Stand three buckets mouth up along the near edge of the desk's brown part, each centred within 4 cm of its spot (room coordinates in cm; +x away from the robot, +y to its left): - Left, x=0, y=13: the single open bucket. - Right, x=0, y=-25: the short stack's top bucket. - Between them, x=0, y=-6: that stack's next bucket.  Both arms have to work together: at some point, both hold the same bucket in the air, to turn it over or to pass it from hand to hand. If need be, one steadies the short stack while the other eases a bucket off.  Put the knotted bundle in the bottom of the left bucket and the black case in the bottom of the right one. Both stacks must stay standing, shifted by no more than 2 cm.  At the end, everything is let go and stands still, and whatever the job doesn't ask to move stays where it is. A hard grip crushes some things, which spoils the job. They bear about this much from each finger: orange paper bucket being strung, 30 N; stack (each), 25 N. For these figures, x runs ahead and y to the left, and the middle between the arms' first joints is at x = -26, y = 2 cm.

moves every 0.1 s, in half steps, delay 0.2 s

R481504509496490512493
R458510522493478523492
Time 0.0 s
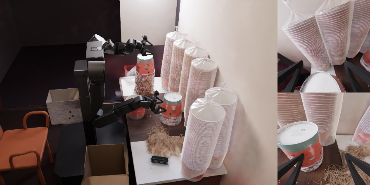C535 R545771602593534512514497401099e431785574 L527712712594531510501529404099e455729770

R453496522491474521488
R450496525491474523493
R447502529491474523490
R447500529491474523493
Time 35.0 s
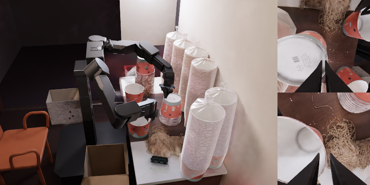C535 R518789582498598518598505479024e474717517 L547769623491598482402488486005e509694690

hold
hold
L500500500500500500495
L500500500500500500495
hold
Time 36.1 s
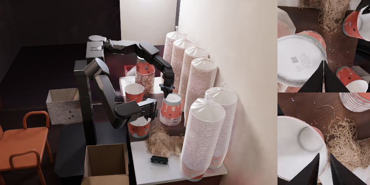C535 R517787582496598517597508478024e474716516 L547769623491598482402488486001e509694690

R504460499518498490500 L505456497
R497468504533498493500 L507434495
R500464488533502493500 L509418493
R494472487533502495500 L511418495
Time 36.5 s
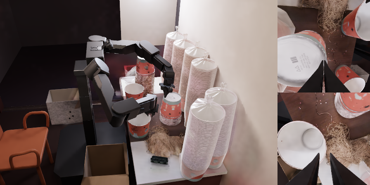C535 R519774583502595531598504481024e469709513 L547764623489598483402487486001e509692690

R496478487529502496500 L506418497
R498480484525502497500 L506414501
R502488486519504497500 L504426501
R504490486517504496505 L503426505
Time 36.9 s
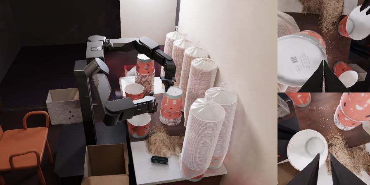C535 R517769584504585552599506484024e463705510 L547751622489598483402487486001e508685690

R499486490521502497505 L499422508
R500486486521502497500 L501414506e485432504
R500482484527502496500 L483422508486502498500e483432532
R500476486531504494500 L467436518480506495500
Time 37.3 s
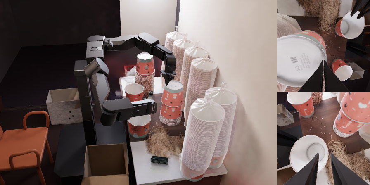C535 R517765584506575566599505485028e460702508 L547738621488598481402486486001e507677693

R501478482531504494500 L444460522474508500500
R498476486531502494500 L435470517470508500500
R502478488533502497500 L426474512470512500500
R500476488533502495500 L424472510470514500500
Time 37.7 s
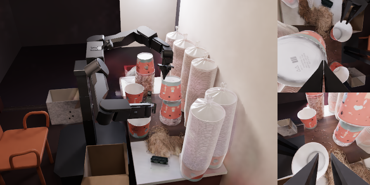C535 R516758584509555583599504487028e457700507 L540728623490593465402485490001e505670703

R502478486533504495505 L428476512470512500500
R498478488531502496505 L427480514469510502500
R500478488531502496500 L425486516469512502500
R499476490533500495500 L425484514469512502500
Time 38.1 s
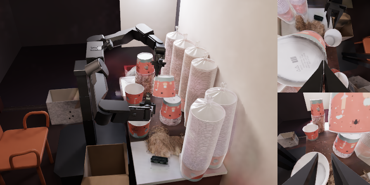C535 R515751584510526596599503489032e455700507 L526722624487581443401485501001e501672720

R499478494535500495500 L426480512469510502500
R500478498535502495500 L426480512467510502500e481548564
R498480502535500495500 L425480514467510502500e481554562
R496478499535500495500e495538503 L425480514467510503500
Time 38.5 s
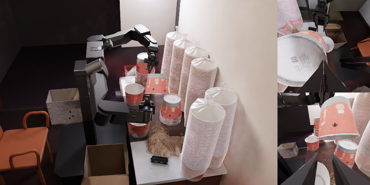C535 R514745583510502599599500490032e455702507 L515719625484569429401487510001e499677731

R500478498537500495506e495542503 L425478514469510502500
R496480497537500495506 L429478514470510500500
R500480498533502497500 L431482515472510500500
R498486500527500498500 L441486514476508501500
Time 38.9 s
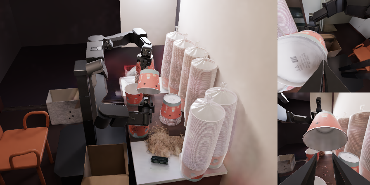C535 R513738583508474596600498491036e455708507 L502715626479550416402489518001e495687741

R498488502523500497500 L452486511482506501500
R500498500512500498500 L473490508490504501500
R498500500508500499500 L477492507490504499500e490524513
R502494498512502498500 L479490507488502500500e490526513
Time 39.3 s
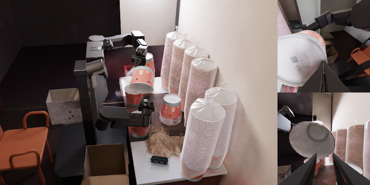C535 R512734583507457590600497491038e455713508 L492713628474537411403492524001e492694746

R500496500512500500500 L475492509490502503500
R500498502510500499500 L481494509492502499500
R500498500508500499500 L483492508492502499500
R498498500508500499500 L483494508492502501500
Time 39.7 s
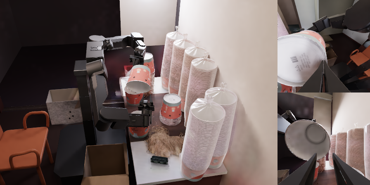C535 R512732583506450586600496491038e455715509 L488711628473531409404493526001e491698748

R498498500508500499500e491528505 L483492508492502501500
R498500502508500499500e489530505 L485494508494502501500
L489496507
R502506498 L495498505
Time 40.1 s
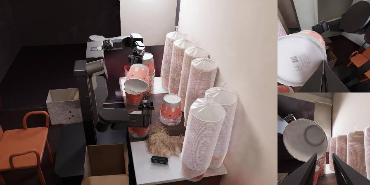C535 R512731583505444583600496491038e455717509 L485710628471525408404494528001e490700749

R503504496 L497498506
R502504498 L499498506
L499496506
L499498506
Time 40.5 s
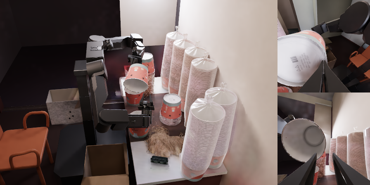C535 R512731583505444583599495491038e454719509 L485710629471525408404494528001e490700749

L497498504
hold
hold
hold
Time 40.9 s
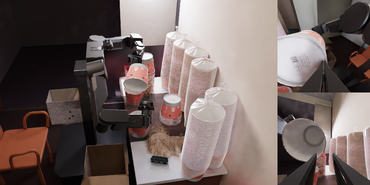C535 R512731583505444582599496491038e454720510 L485710629471525408404495528001e490700749

hold
R506476529498500500495
R512452560498500500495
R499446563503494496493
R491454553505492495500
R492468543502496498494
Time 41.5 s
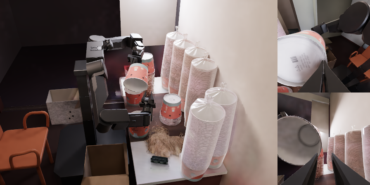C535 R515726590508446584599496488031e455720510 L485710629471525407404495528001e490700750

R492466541502494498500
R490474529503494496500
R490484515503496496500
R491492509502496498482
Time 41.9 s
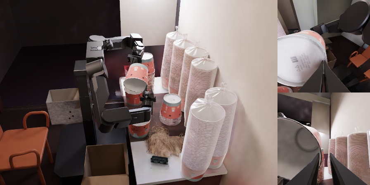C535 R516722596508445583599497488024e457721511 L485710629471525407404495528001e490700750

R491494507500496498482
R493494507500496500493
R493494507
R495494505
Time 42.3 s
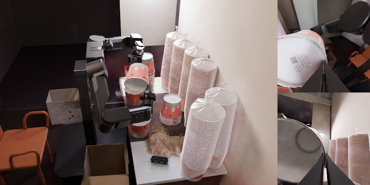C535 R515722596507445583599497489005e458721511 L485710629471525407404495528001e490700750

R494494503
R495494503500498498507
R495496503
R498496502
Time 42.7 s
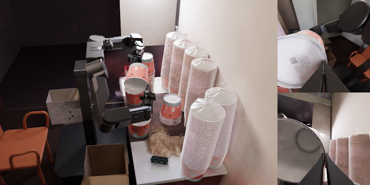C535 R515721597506445583599496490005e458721511 L484710629471524408404495529001e489700750

R498496502
R498496502 L504500499
R496498501 L504500499
L504500499
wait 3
L502502498500498500514
L502502498500498500511
L502502498500500500506
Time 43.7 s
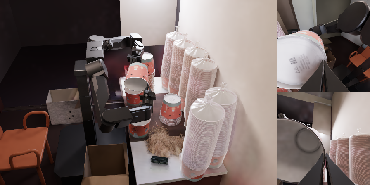C535 R514721597506445583599496490005e458721511 L484710629471524408404495529006e489700750

R502502498
R502502498
R505502497
R505504497 L507496519
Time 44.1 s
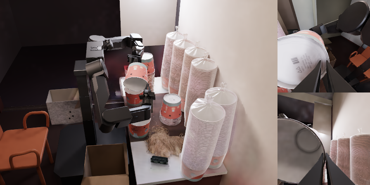C535 R514721597505444583599496491005e458721511 L484710629471524408404495529011e489700751

R505502497 L513492538
R505518509483504504500 L521494551502494498505
R503532519467504505500 L521496553505490497505
R497530520465500507500 L507502551506492497500
R497524520465500505500 L495506550507494495500
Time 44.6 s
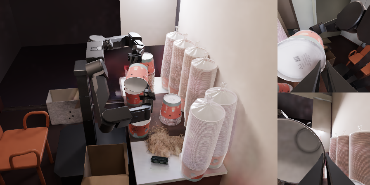C535 R514725600508455589599497490005e458719511 L485711637472526408404495528015e484700756

R497528522463500507500 L487506549505494495500
R495528522463500507500 L481508550505496495500
R495528522465500505500 L481510550507496495500
R493528523465500505500 L483512550507494495500
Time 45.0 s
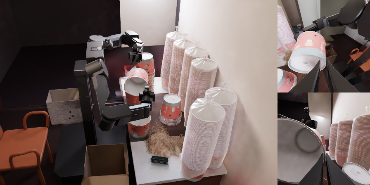C535 R515732604511483598599500489005e459714509 L486713647478530407402496522015e475698764

R493528523465500505500 L481512550507496495505
R493526523465498505500 L481514550506496497505
R495526523465498507500 L483516546506496497500e447504531
R495526523465500507500 L483516548506496497500
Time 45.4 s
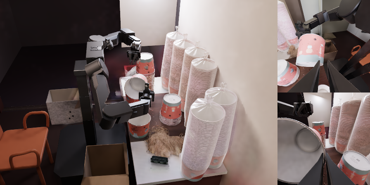C535 R514739608512507599599501488005e460711509 L485715655483535408402498517018e466697771

R494526527465500505500 L483512546506494497500
R490526531469498506500 L485512548506494497500
R489524535469496506500 L481512548507496495505
R489526533467496507500 L485512546506494497505
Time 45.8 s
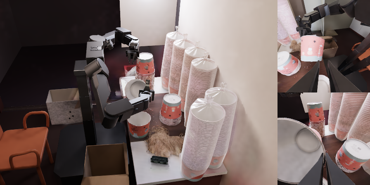C535 R515747612513539591599503485005e464711511 L483719666488540409401498513019e455696777

R493522535469498506500 L483510546505494497500
R493524535469498506500 L485514546506494497500
R489526535469496506500 L483514546506494497500
R491526535469496506500e547538537 L485512546507494495500
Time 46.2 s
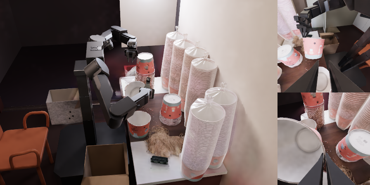C535 R515755616511564576598505482005e471715514 L481723676493545411400500508023e444695781

R489526535469496508500e551540541 L485512546506494497500
R491524537469498508500 L487512547505494497500
R495522536469498506500 L491512547505494497505
R493526535467496505500 L493512550506492497505
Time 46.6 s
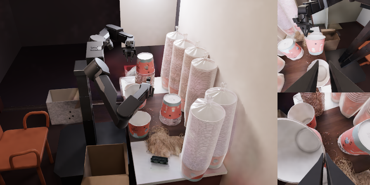C535 R514761620507581559598505480005e479720521 L479726684497549413400502505023e435693783

R494528531467496505500 L499512550506490497500
R496528532467496505500 L499514552506488497500
R499530524465498505500 L499514552506490497500
R501530524467500507500e567478566 L498512554506490497500
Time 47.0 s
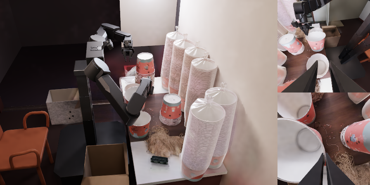C535 R512768625502595532598505479005e492724533 L476729694502553415400505501027e424690784

R505548519481502505500e548476545 L501514553506490497505
R511562510492500499500 L499514552506490497505
R504578499 L501516553506488497500
R492582499497502508500e504514515 L501518553508488497500
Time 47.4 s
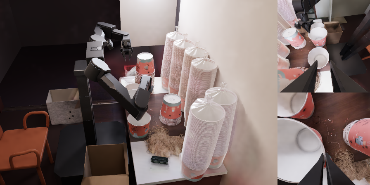C535 R513773630501598520598503480005e501723542 L475732702506556417400507498030e416688784

R496564499497502506500e510502514 L499520552508490497500
R503548492494502503500 L499518548506490497500
R512524500 L499520550506488497500
R508518501 L497524550506490497500
